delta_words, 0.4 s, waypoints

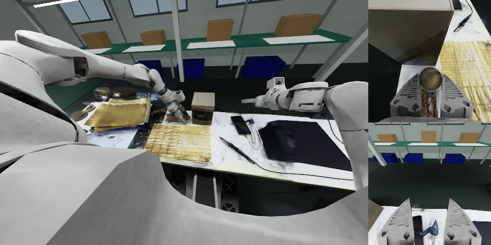R 401 437 524, 11 65 76, 99 0 -14, 119. L -37 536 508, 47 88 -8, -17 0 -99, 75. Base. Head 11 49. Camera 569, -6 75 66, 100 9 0

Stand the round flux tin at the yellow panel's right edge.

R right 0 open 1 L left 10 up 20 near 56 cw 2 close 11 B500500500 E500499
